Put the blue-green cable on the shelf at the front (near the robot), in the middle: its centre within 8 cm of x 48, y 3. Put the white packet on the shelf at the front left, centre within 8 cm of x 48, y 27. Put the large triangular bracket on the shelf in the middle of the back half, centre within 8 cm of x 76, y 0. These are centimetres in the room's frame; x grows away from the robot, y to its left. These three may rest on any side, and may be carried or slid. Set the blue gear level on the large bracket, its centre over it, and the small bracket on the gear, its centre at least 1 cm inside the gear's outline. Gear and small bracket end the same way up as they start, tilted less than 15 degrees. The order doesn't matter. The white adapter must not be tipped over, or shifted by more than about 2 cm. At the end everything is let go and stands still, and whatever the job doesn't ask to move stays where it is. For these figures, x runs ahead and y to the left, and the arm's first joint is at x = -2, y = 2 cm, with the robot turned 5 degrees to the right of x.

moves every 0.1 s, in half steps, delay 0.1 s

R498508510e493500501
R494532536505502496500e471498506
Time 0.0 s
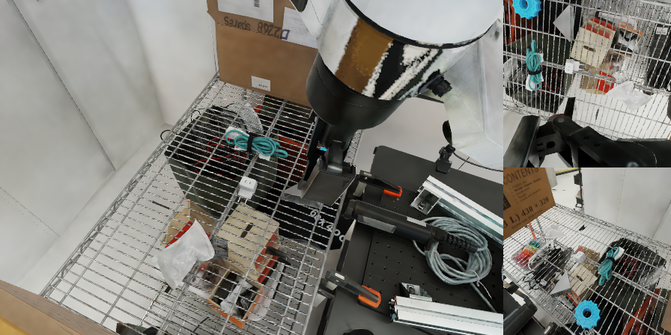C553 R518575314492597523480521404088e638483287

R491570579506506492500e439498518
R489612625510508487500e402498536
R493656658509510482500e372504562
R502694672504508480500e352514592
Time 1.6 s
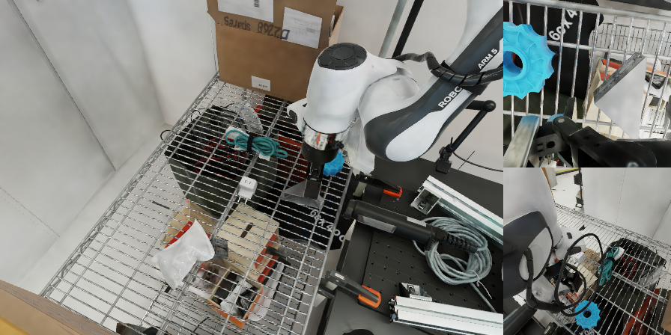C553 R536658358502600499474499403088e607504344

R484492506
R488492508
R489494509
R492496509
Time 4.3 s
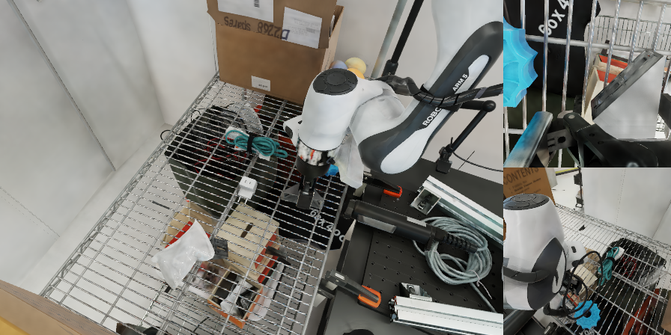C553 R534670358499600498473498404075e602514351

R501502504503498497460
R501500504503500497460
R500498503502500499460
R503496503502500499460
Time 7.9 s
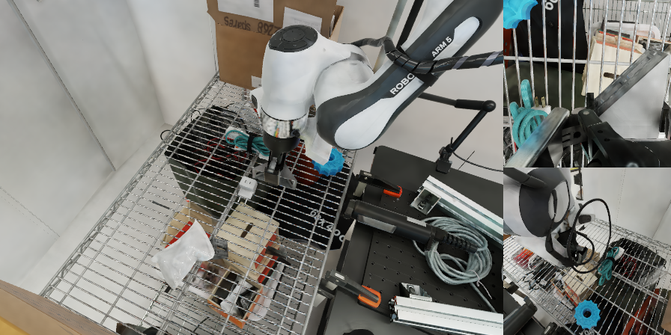C553 R512651361500600501466501406055e599510345

R384528512497520500490
R384532515497520500490
R384536518497520500490
R385540519499520498490
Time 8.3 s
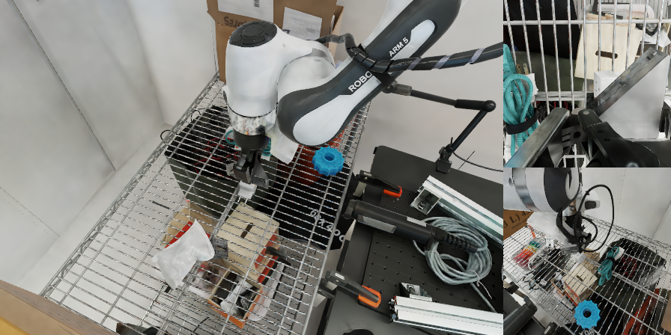C553 R497650362499600499460499408055e592517346

R386542521499520498490
R386546521500520497490
R389546521502520499490
R388552522502520499490
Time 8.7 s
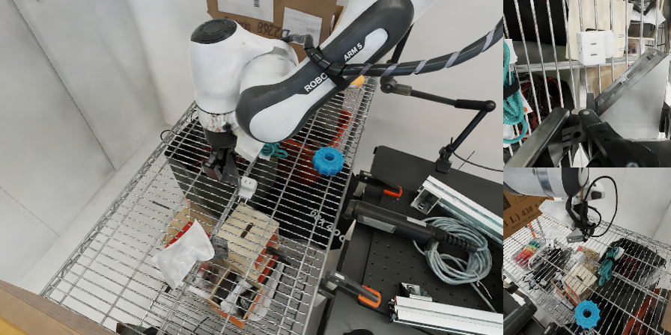C553 R482650363499600499454498411055e584526346

R388556522502520499490
R398558522500520497490
R413572521502518496490
R430582520503516497490
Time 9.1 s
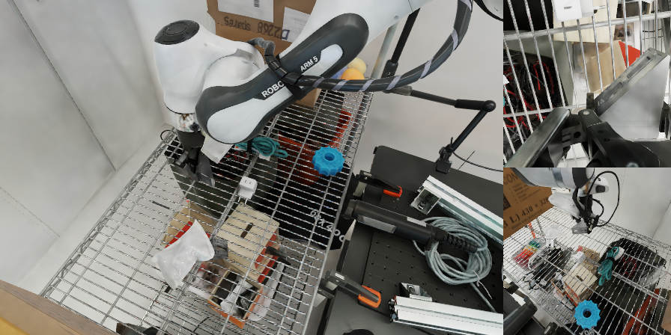C553 R467653365499600498449498414055e575538344

R445586518503516497490
R462576517503514497490
R475572516503512497490
R483564514505510496490
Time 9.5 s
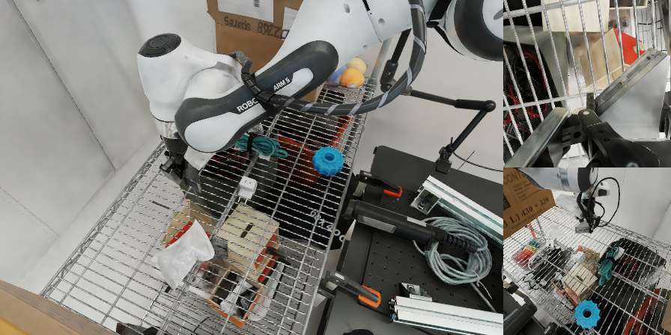C553 R462659365498600497446497416055e571546343

R490560513505508496490
R493558511505506496490
R495558510505506496490
R498550510505506496490
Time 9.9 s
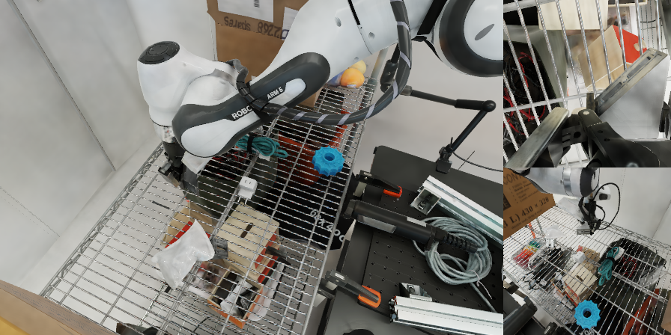C553 R461663366498600497445496417055e569550342

R498552510506504498490
R498552510507504496490
R498550510507504496490
R498546510507504496490
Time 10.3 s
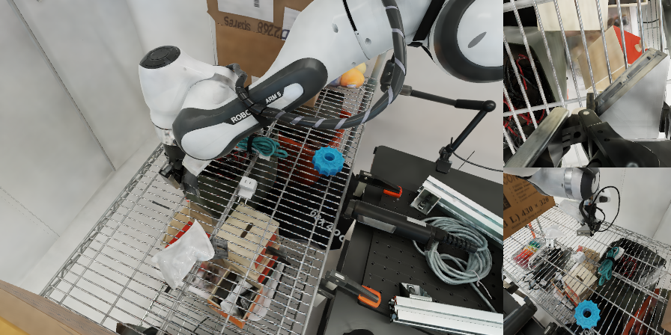C553 R461665366499600497445496417055e569551342

R498542510506504498490
R498540510506504498490
R499538511506504498490
R499538511506504498521
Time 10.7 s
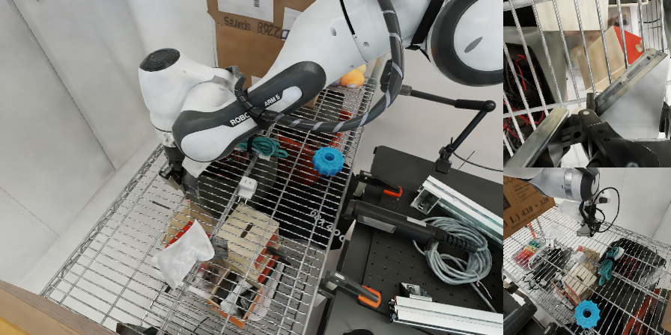C553 R461666366499600497445497417055e568553341

R498534507506504498521
R495524504504504499521
R495512504503502500515
R497502505503502500506
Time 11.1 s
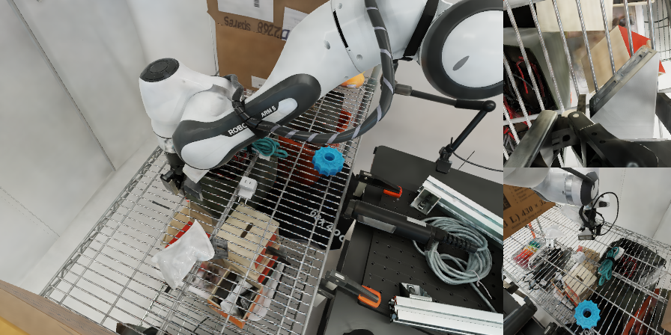C553 R461670366500600498444499417076e567556341

R500498506
R501496504
hold
R504500499
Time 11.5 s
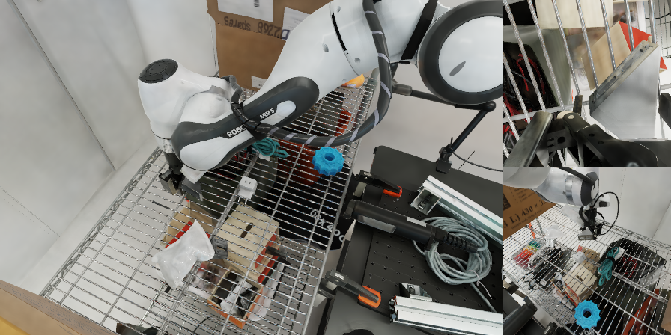C553 R461670367500600500443499418075e567556340

R504500499
R503500497
R505500496
R505500496
R505500496
R505500496
R505500496
R503500497
R504498499
hold
hold
hold
hold
R501496502
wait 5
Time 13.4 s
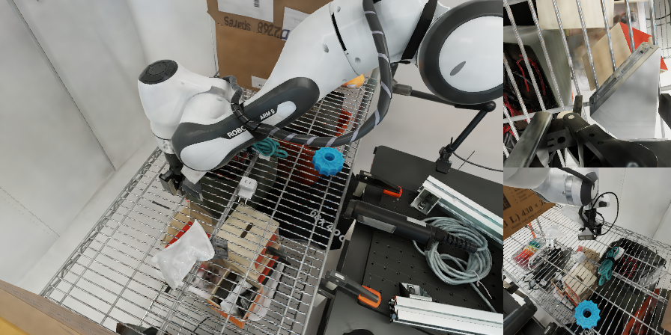C553 R461670367500600500443500418075e567556340

hold
hold
hold
hold
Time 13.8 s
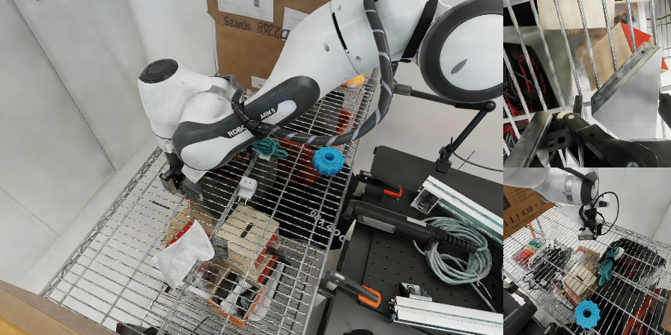C553 R461670367500600500443500418075e567556340

hold
R499472498500500500513
R499442498500500500513
R517404499500502500511
R537376500
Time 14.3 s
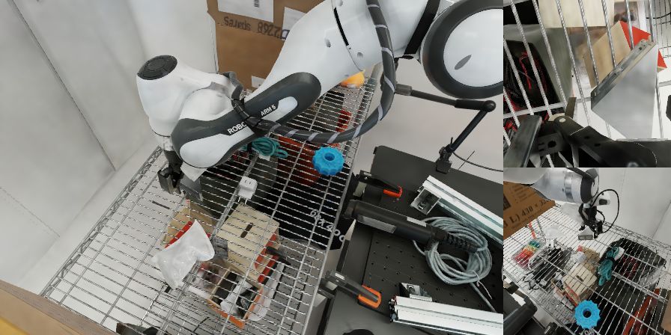C553 R460665367499600500443500418088e569551341

R569400501499506498500
R595434500497508497500
R611468497496510498500
R586490493496508501500
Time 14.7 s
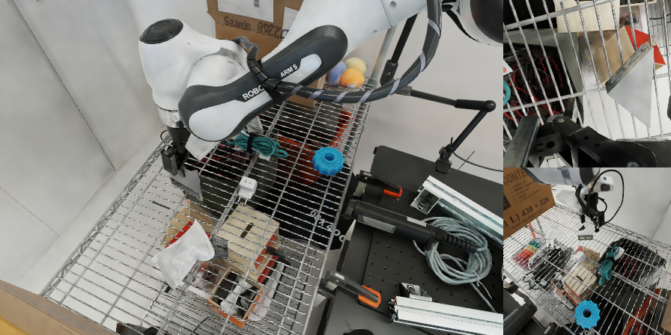C553 R472652370501600501440502420088e576536344

R583496490495508504500
R580496489495508504500
R584492491498508504500
R564488492498506504500
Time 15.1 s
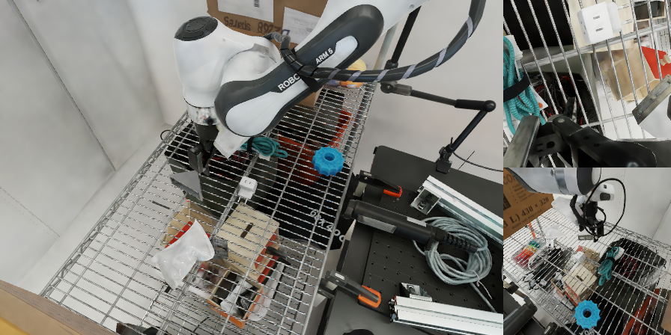C553 R484653371502600500437501422088e583528347

R564484495500508506500
R568484497500508506500
R575486499500510506500
R558486500500506506500
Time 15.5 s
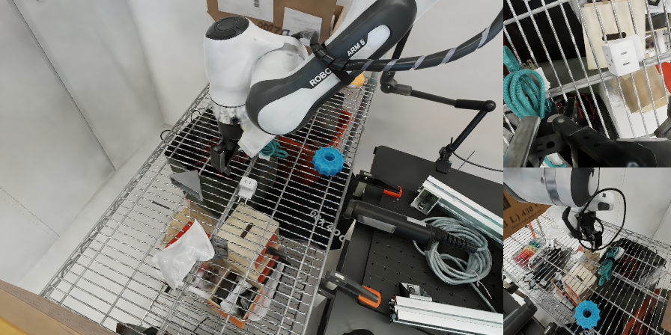C553 R497653371502600500434501425088e589521348

R559486502500506506500
R562486502501508507500
R571488503501510507500
R552486503501508507500
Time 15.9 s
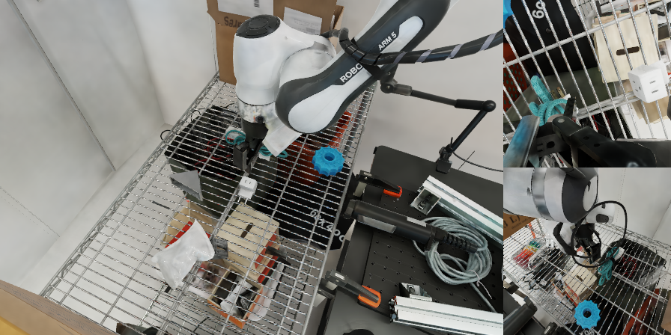C553 R509653372503600499431501428088e596515348

R555488506501506507500
R556488507501506507500
R564490511501508507500
R547488509502506506500
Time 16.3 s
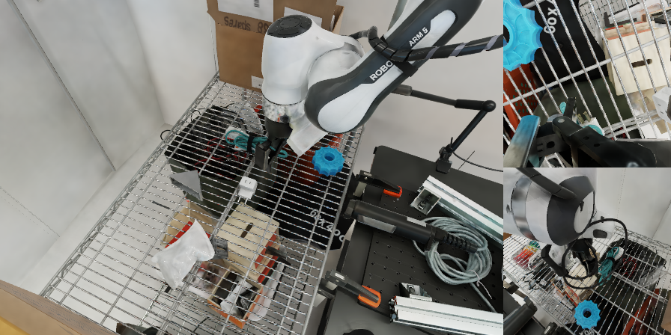C553 R521654372503600498428501431088e602510347

R550490513504506507500
R554490514504506507500
R564492516504508507500
R546490516504506507500
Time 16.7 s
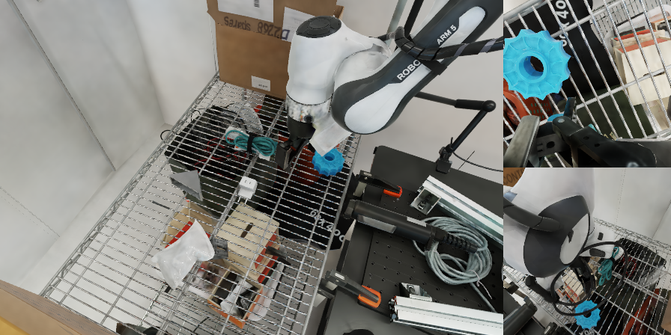C553 R533655373503600497425500434088e607506346

R548492519505506506500
R551492520505504506500
R557494520505506506500
R544492521505504509500
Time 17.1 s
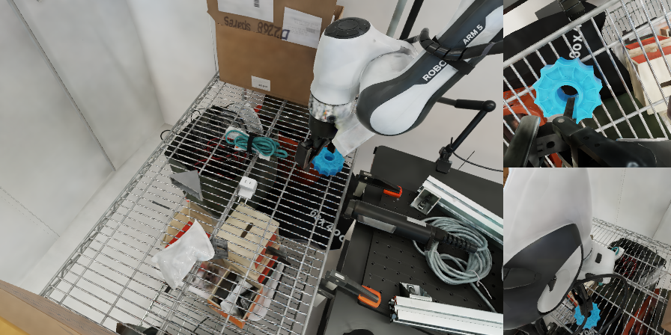C553 R545656373503600497422501438088e612503345

R537492521505502509500
R527494522505502509500
R519494523505500506500
R514494522505500506500
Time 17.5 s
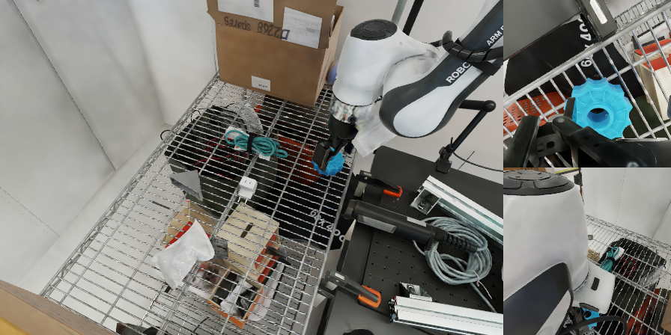C553 R555657374502600497420500441088e615501344

R504494523505498506500
R498494523505498506500
R490492522505496509500
R484496524505496509500
